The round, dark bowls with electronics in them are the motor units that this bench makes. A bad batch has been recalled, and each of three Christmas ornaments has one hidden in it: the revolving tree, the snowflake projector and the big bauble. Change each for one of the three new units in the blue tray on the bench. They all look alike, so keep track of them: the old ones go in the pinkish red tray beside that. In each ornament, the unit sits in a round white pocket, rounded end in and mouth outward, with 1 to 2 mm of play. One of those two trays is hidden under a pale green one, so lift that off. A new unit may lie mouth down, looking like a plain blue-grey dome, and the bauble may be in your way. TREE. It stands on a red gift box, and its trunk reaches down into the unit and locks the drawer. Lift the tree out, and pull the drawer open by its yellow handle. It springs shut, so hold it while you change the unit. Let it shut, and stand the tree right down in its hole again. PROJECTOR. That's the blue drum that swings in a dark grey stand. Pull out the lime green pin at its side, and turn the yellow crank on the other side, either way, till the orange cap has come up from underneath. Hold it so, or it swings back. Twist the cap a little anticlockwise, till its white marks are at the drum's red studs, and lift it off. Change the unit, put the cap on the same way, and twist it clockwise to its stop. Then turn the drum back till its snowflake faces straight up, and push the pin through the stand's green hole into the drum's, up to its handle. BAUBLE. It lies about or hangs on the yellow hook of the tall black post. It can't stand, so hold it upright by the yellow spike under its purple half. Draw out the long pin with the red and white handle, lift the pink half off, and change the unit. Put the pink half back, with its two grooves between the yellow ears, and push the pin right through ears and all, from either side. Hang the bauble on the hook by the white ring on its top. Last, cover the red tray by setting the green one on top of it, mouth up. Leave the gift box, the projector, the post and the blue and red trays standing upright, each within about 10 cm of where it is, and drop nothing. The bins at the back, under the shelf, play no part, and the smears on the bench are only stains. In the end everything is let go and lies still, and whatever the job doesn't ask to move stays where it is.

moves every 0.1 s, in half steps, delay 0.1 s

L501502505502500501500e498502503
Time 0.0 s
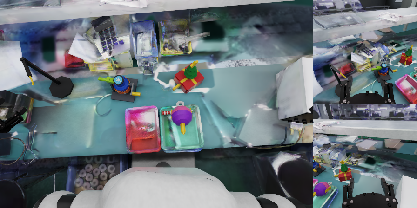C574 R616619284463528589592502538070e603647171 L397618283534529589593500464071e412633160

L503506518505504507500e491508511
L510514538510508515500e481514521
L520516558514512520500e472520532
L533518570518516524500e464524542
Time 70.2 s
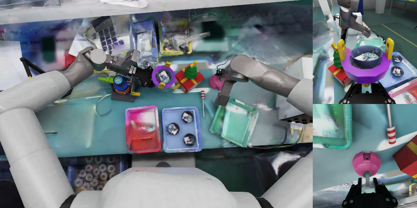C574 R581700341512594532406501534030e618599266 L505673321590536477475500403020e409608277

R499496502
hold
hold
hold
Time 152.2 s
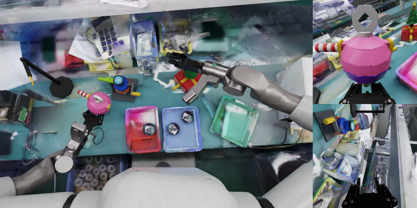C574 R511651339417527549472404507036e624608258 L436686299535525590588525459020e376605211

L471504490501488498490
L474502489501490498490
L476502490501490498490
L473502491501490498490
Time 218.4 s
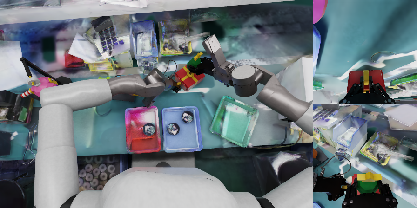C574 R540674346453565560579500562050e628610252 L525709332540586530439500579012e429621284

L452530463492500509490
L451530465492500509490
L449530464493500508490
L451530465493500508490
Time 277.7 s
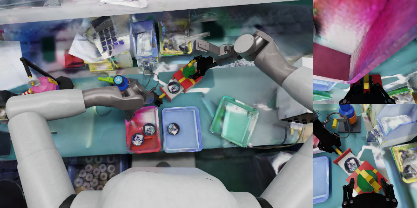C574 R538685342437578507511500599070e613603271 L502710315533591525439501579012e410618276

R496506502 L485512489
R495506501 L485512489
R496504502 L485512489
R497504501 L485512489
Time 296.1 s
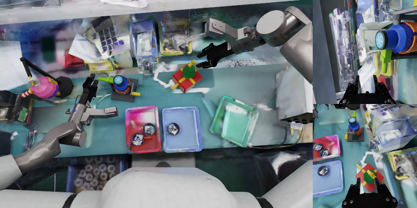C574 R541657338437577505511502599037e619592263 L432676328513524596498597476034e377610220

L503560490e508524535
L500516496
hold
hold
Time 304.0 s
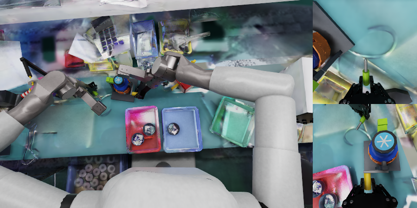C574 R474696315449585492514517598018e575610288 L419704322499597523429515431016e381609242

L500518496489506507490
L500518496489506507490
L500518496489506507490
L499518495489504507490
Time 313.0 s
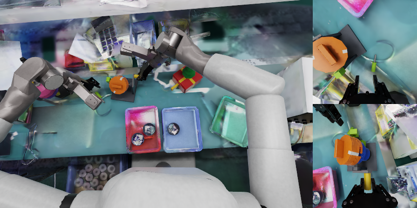C574 R477689335449585492514518597018e568609289 L429686318520597514437524426035e380604238

L550438490506484466500
L550448490506484466500
L549454491506484466500
L539470493504488472500
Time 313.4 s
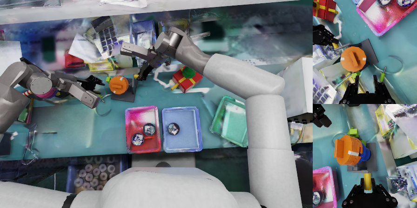C574 R477689335449585492514518597018e568609289 L440675316542588521454540421035e377605229

L529482494503492479500
L526488494501492482500
L525492493500492484500
L521498496500492484500
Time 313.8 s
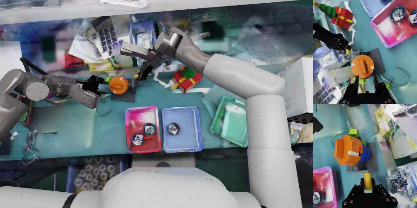C574 R477689335449585492514518597018e568609289 L446671315554580526466549419035e377606224

L520502498501492482500
L520504498500494484500
L518504497499494486500
L513502498502496489500
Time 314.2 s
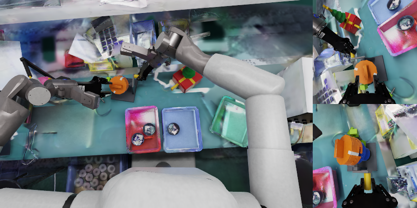C574 R477689335449585492514518597018e568609289 L451671315561573530477553418035e377606222

L507508500500498493500
L507510504499498495500
L506512506500496496500
L507510504500498496500
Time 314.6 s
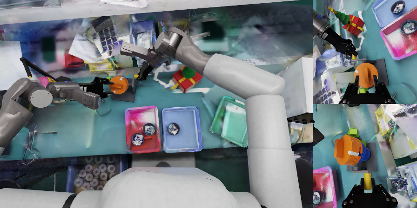C574 R477689335449585492514518597018e568609289 L452672315564570532482554418035e377606222

L505510503500498496500
L504508505
L503508502499500497500
L502508504500500496500
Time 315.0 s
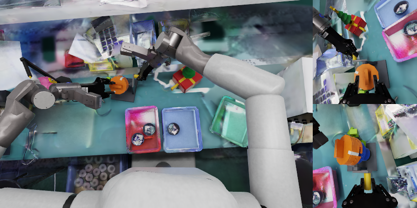C574 R477689335449585492514518597018e568609289 L453673316566568533484555418035e377607222

L502508504
L502508504498498496500
L504506505500498496500
L504508505
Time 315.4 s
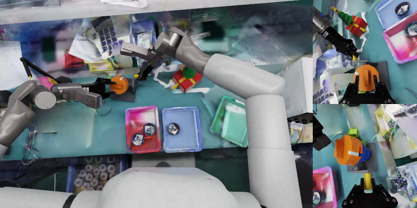C574 R477689335449585492514518597018e568609289 L454675317568566534487556418035e377607223

L503508502499498497500
L504508505
L504508505499498497500
L503506502500500496500
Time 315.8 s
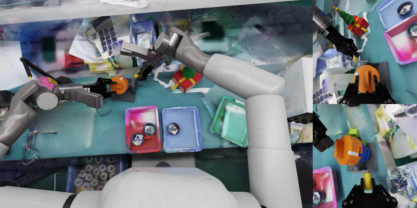C574 R477689335449585492514518597018e568609289 L455676317568564535489556418035e377607224

L502504501
hold
hold
hold
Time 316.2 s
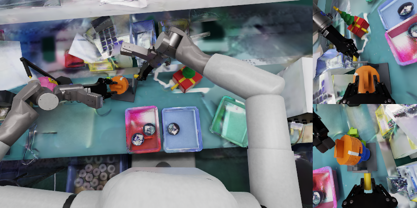C574 R477689335449585492514518597018e568609289 L455677318569563535489557418035e377607225

hold
L500504504
L500510507
L501512505
L502510504
L500508504
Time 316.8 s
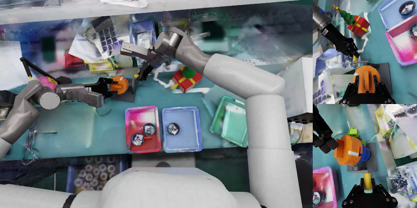C574 R477689335449585492514518597018e568609289 L455678319570563535490557418035e377607226

L500508504
L500508504
L501508505
L500508504
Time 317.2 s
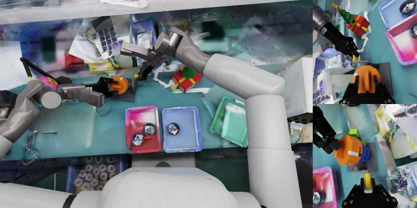C574 R477689335449585492514518597018e568609289 L455679320570563535490557418035e377607228

L501508503
L500508504
L500508504
L500508504
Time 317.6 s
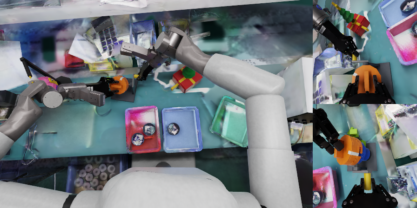C574 R477689335449585492514518597018e568609289 L455681321570563535490557418035e378608229

L501508503
L500506504
L500506504
L500506504
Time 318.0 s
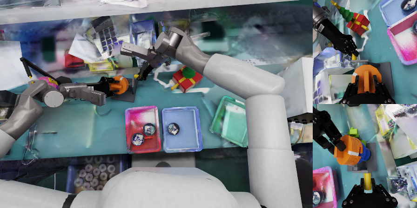C574 R477689335449585492514518597018e568609289 L455682321570563535490557418035e378608230

L502504501497500501464
L500502500499500502464
L500500500500500500477
L499500502500500500489
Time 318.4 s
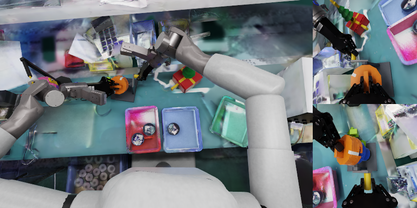C574 R477689335449585492514518597018e568609289 L456683322569563534490556418012e378608231

L499500502500500500489
L500500500500500500489
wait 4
L499500502500490493490
L499498502498480487490
L500500500497474485490
L500500500497474485490
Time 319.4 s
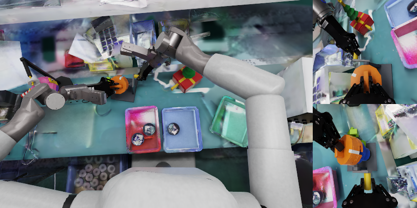C574 R477689335449585492514518597018e568609289 L456683322570559540500555417012e378608229

L500500500497476485490
L497500501497476485490
L497500501497476485490
L498500499497476485490
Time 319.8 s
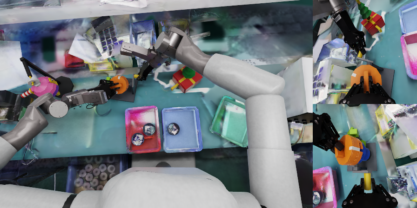C574 R477689335449585492514518597018e568609289 L456682322568552551521553418012e377608225

L498500499501486491490
hold
hold
hold
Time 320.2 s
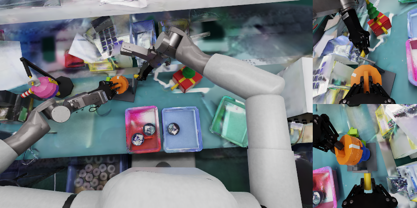C574 R477689335449585492514518597018e568609289 L456682322566549557531551420012e377609224

hold
L499498497
L499496497
L500494496
L500492496
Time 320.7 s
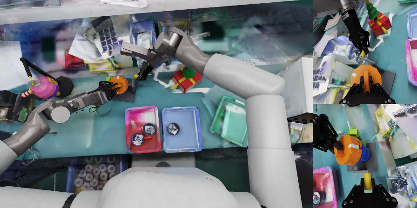C574 R477689335449585492514518597018e568609289 L456682322566549557531551420012e377608223

L499494497
L499494497
L499492497
L498492496
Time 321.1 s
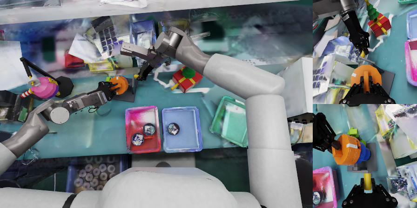C574 R477689335448585492514518597018e568609289 L456681321566549557531551420012e377608222

L498492496
L499494497
L499494497
L500494496
